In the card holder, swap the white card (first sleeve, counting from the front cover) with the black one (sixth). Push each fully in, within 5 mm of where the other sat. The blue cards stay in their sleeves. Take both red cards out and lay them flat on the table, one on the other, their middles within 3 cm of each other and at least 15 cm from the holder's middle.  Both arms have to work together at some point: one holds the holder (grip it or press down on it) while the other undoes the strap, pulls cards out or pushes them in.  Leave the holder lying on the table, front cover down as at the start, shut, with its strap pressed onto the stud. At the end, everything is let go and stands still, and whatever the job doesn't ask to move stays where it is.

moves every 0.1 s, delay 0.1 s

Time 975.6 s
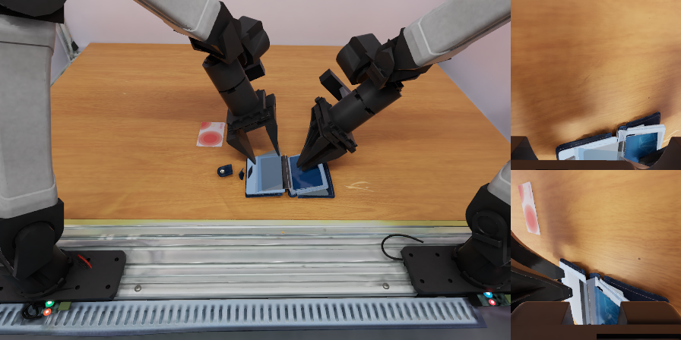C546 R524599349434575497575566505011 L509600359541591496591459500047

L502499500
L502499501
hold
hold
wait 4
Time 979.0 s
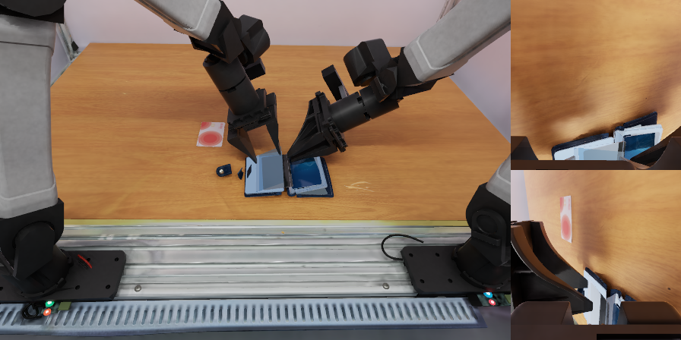C546 R520597353419559501558580511011 L509599359542591496591458500047

R506513487493500498500
R503507492496500499500
R501504496
R501504497
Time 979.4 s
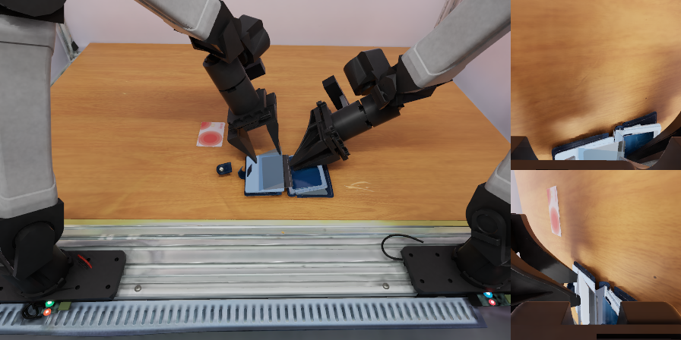C546 R521600351419559498559580507011 L509599359542591496591458500047

R501503498
R501503498
R501503498
R501503498
R501503499
R501503499
R501502499
R501502499
R501502499
R501502499
R501502499
R501502499
R501502500
R501502500
R501502500
R501503499499501499500
R501505499498501498500
R501506498498500498500
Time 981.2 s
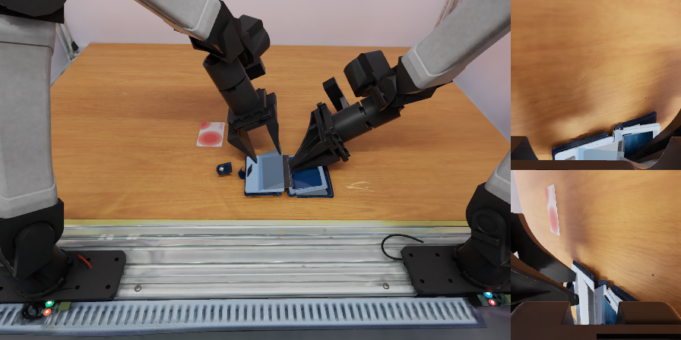C546 R521600350419559498559581506011 L509599359542591496591458500047

R502507498497500498500
R502506498
R502506498
R501506499
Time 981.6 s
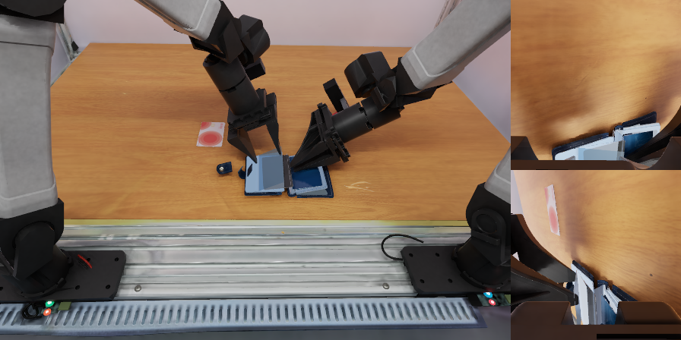C546 R521601350419558497558581505011 L509599359542591496591458500047

R501506499
R502506499
R502506499
R502506499
R501506499
R501506499
R502506499
R502506499499500497500
R502506499
R501506499
R501506499 L498501500500500501500
R502506499 L496501500500500503500
R502506499 L494501500500500504500
R501506499 L493502500500500505500
R501506499 L494502500500500504500
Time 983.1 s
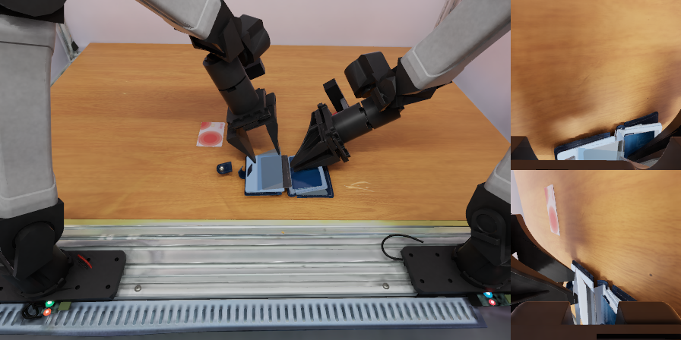C546 R521601350419558497558581504011 L508599359540591496592460500047

R501506499 L496502500500500503500
R502506499500500497500 L497501500
R502506499500500497500 L497501500
R502506499499500497500 L498502500
